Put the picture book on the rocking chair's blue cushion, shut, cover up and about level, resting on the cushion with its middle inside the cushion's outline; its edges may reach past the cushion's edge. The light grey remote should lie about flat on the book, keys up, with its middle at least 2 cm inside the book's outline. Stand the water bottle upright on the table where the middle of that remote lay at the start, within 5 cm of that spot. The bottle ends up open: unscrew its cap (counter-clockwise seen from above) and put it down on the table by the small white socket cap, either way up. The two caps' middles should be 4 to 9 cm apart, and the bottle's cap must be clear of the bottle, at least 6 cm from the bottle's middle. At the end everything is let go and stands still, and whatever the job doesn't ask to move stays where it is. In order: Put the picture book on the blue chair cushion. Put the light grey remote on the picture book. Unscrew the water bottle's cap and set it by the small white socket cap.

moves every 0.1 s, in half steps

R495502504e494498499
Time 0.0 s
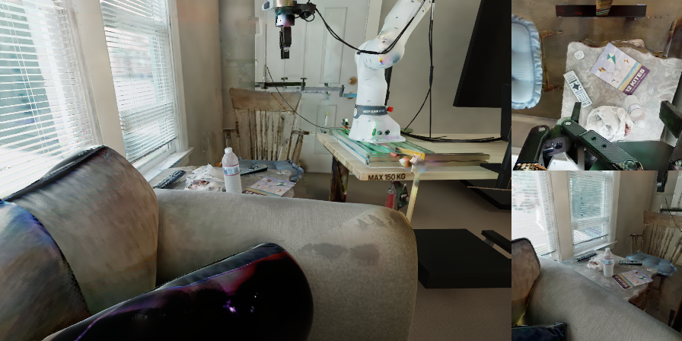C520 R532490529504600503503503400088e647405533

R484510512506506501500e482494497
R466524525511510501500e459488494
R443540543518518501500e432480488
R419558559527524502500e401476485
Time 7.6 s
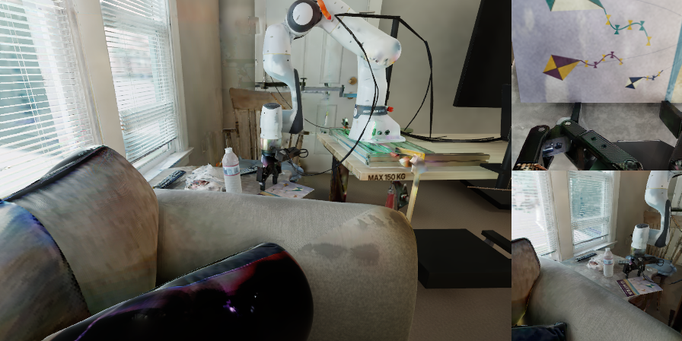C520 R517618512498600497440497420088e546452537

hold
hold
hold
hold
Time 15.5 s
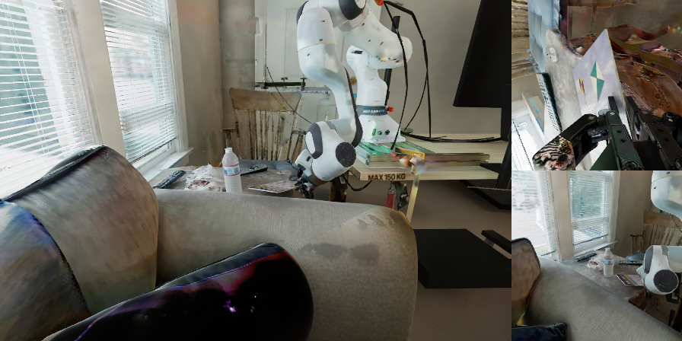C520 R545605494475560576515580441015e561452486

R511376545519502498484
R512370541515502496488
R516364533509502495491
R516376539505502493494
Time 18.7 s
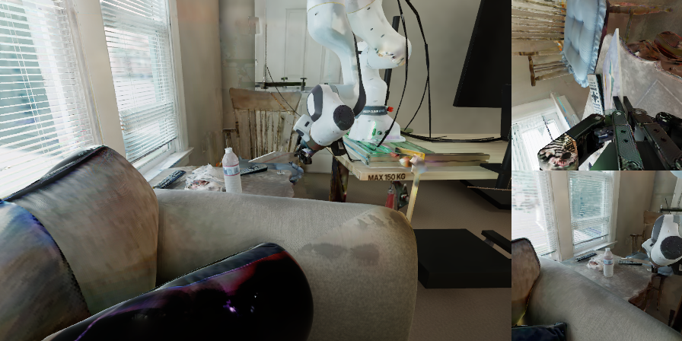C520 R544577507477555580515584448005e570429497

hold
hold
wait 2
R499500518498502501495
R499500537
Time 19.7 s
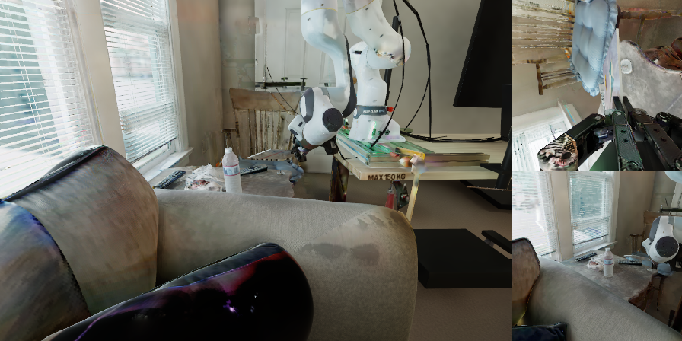C520 R542577523480551584513586450005e567428502

R488498684490508500495
R492496683490508500495
R496494677489508499495
R501494674487508500495
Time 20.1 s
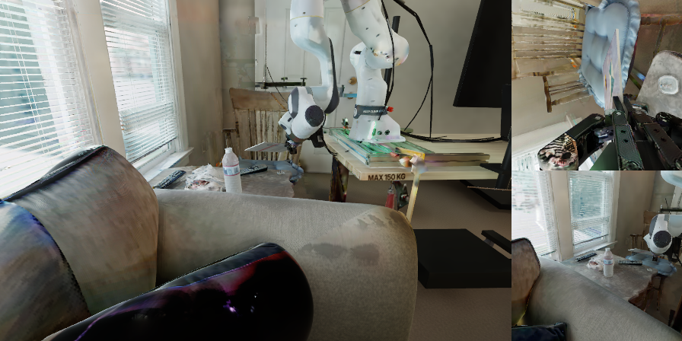C520 R538577551485551585510586450005e564427514

R501498671487508500495
R502500670488510502495
R503510667488508502495
R502520665488508502495
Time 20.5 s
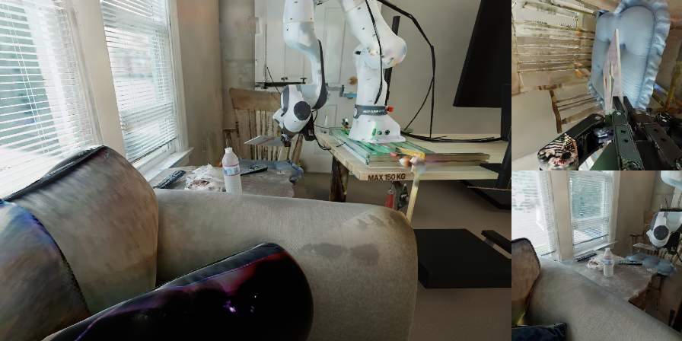C520 R537577578489551585507586450005e562426526

R498536661489506499495
R495554660489506499495
R494576656489504499495
R493594654492504499495
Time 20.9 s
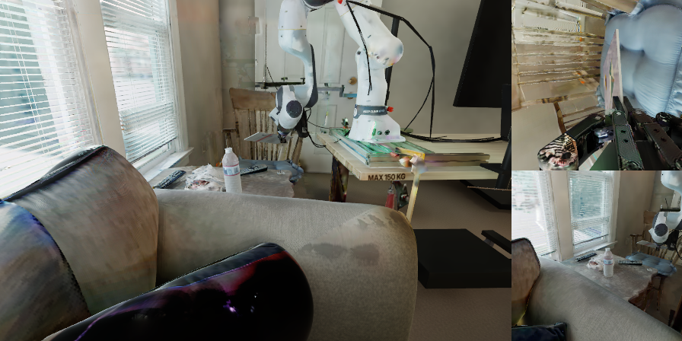C520 R535580603492551585504586449005e559430537

R495612650492502499495
R494626646490500497495e442620597
R493636641490498497495e449630600
R494642640489498499495
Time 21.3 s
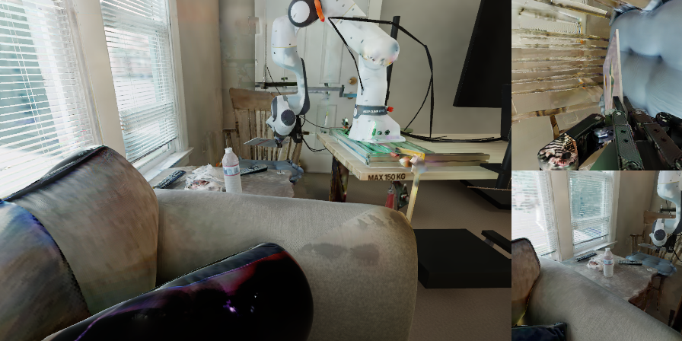C520 R533593626493551586504586449005e551445549

R494644640489498499495
R494642640489498499495
R496636623489498499495
R497632608489498499495
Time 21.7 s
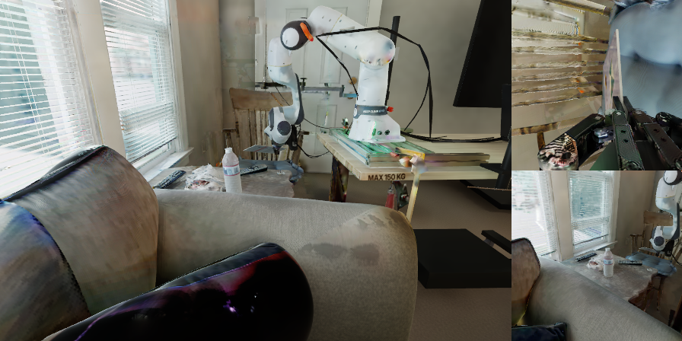C520 R532609646494551586503586449005e548463562

R500624577489498499495
R500616554489496499495
R501606530490496497514
R503598513490496497510
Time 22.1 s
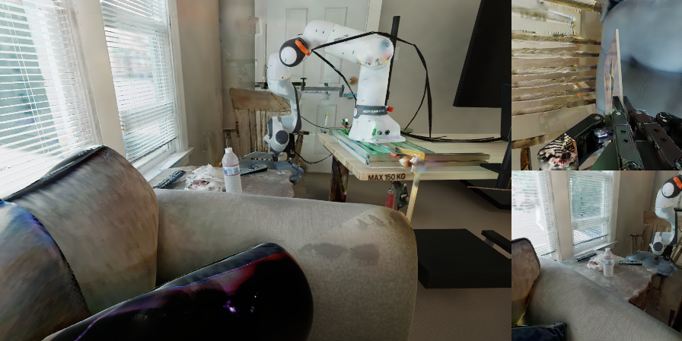C520 R531622655493551586503586449007e548477568

R506592501489496496514
R509588495489498496510
R512578493490500497505
R516570495490500497500
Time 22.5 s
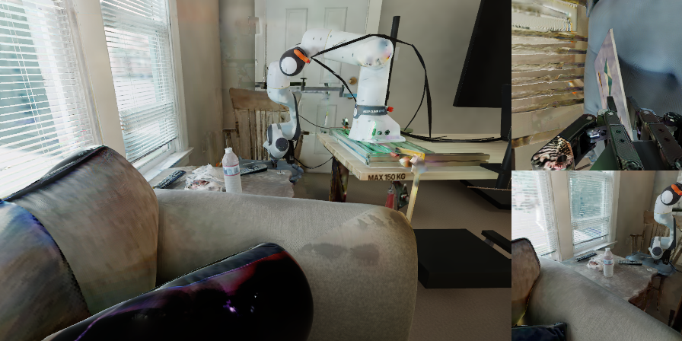C520 R529631654492551585504586449020e549486569

R517552496490502497500
R519538498490502497500
R519526492490502497500
R522522485490504497500
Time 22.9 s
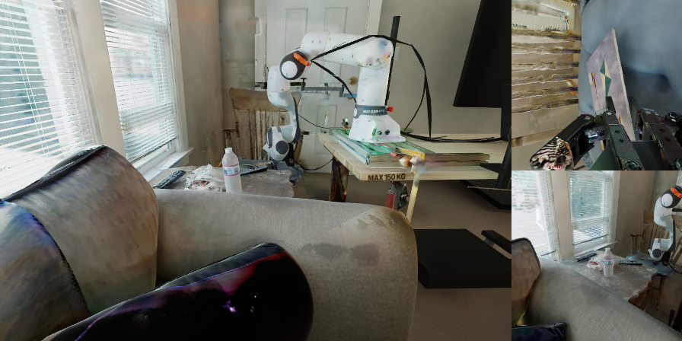C520 R529634654491551585504586449022e549489569

R523518474490504497500
R524514466490504497500
R528506452492504496500
R532496441492504496500
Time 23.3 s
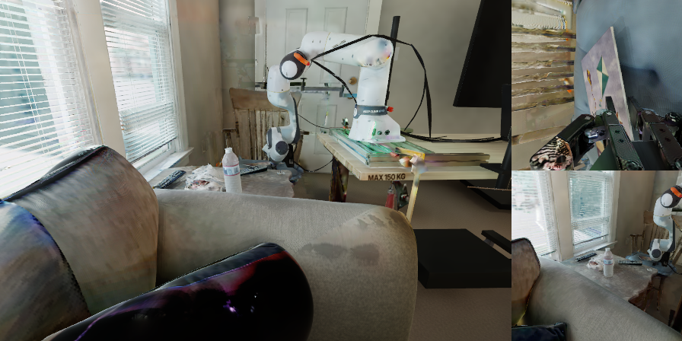C520 R528636651491553585504585447022e549489568

R534478440495504497500
R532460444495504497500
R531452455495504497500
R532450464493504498500
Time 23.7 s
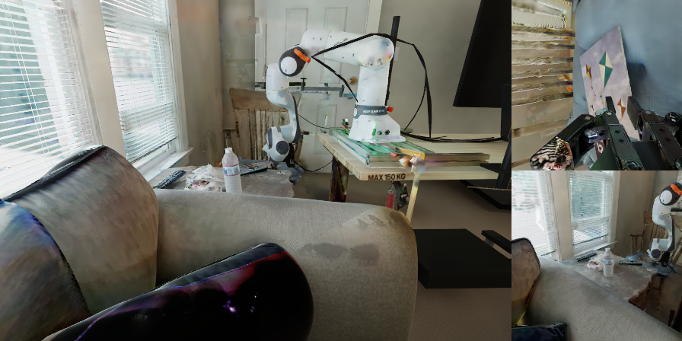C520 R528634646491552585505585448022e547486565

R536462474493504498500
R538474480493504498500
R535486483495504497500
R533492484495504497500
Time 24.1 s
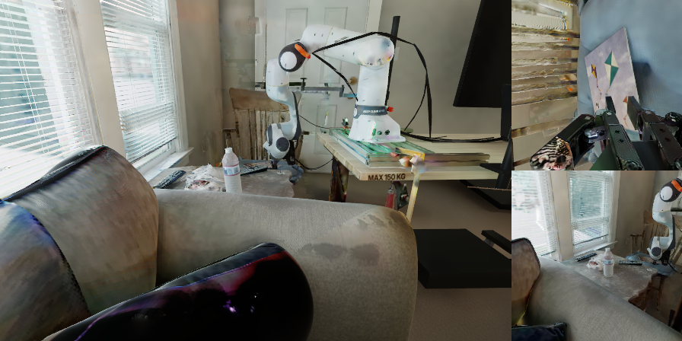C520 R529629645491553585504585447022e546481564

R530496483495502497500
R530496483495502497500
R524496486495502497500
R514496489
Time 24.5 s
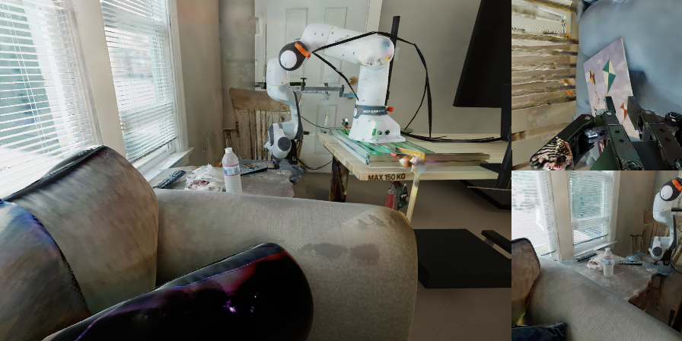C520 R532629643493554584505584447022e546480564

R505498493
hold
hold
R497506500
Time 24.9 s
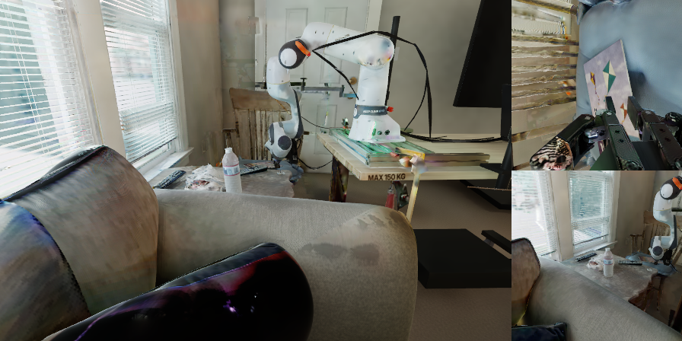C520 R533628643493554584505584446022e547479564

R498506501
R498506501
R498506501
R500504503
R498504504
R498504504
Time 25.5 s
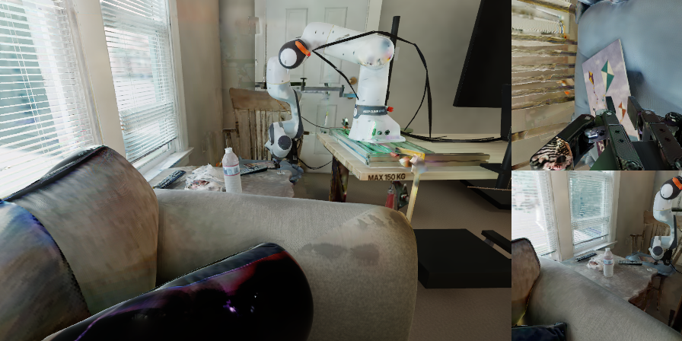C520 R533628642493555583505584445022e547479564

R498504504
R498502504
R497502502
R497502502
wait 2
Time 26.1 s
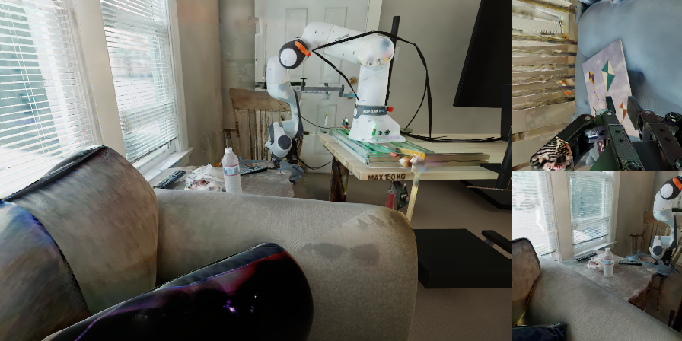C520 R533628643493555583505584445022e547478565

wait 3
R498488494
R496472488
R488434472
R482396455
R474360429495498497506
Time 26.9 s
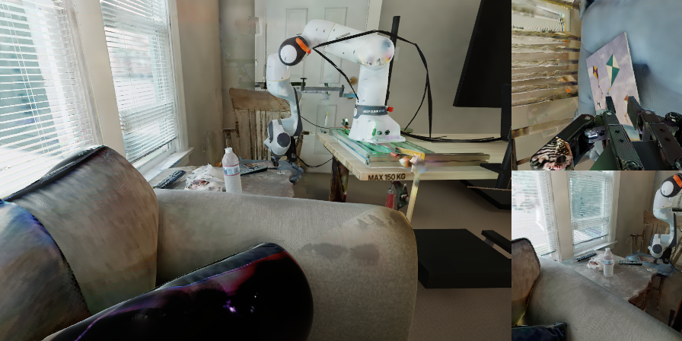C520 R529623641492555583505583445022e547473563

R473338409491498495506
R470342383477496488511
R472354366464494480507
R471382352450492473515
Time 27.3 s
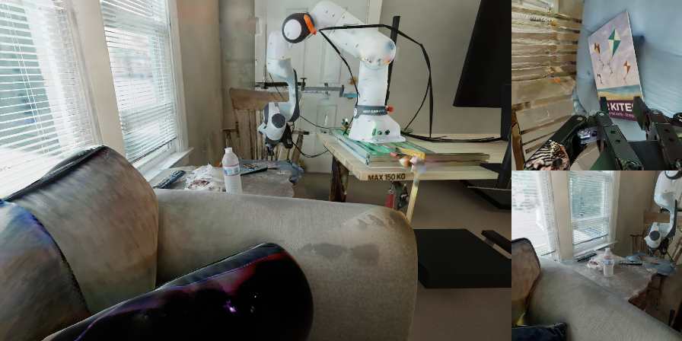C520 R522608629491564577510577437035e549455558

R470404347442488469510
R471428352441486468516
R485452392457490478509
R488466402460490478507
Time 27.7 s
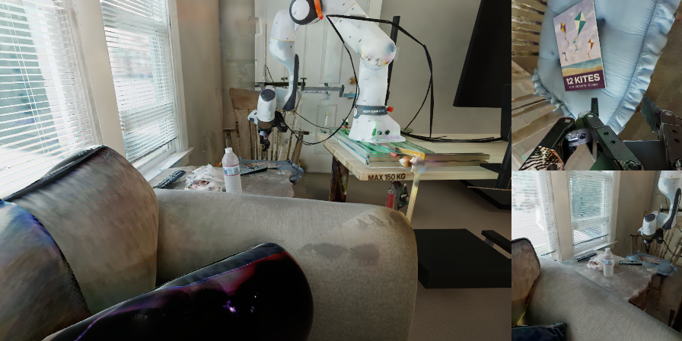C520 R513596607496585553526552419054e556439556

R500480423468494482500
R495482414463492479510
R497482426468494482510
R490478411460492478507
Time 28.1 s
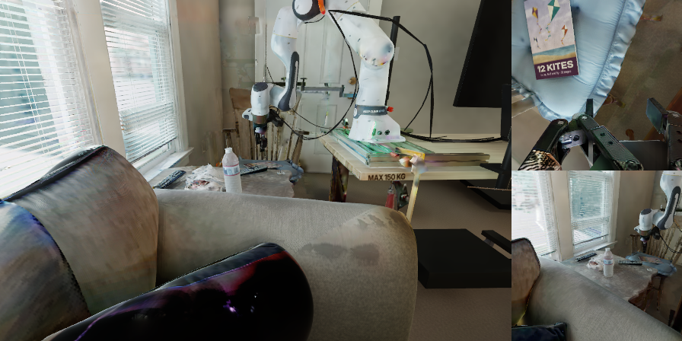C520 R508595597501593538533535413064e560436559

R498478424468494482500
R492474404457490475509
R489470383449486469509
R479476358443484467514
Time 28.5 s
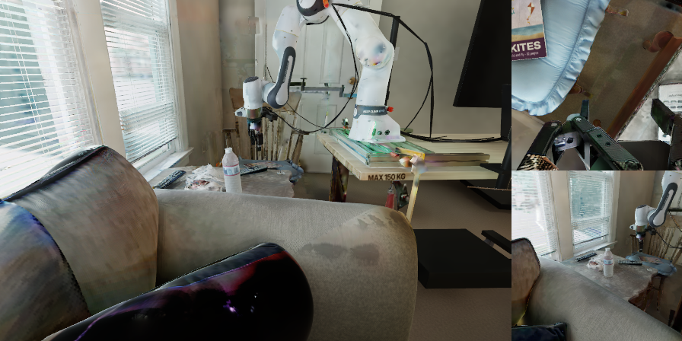C520 R503592584508598517541513410073e564435566

R466482348443484467507
R467508360457488475506
R470536370469494481500
R483550396480498485500
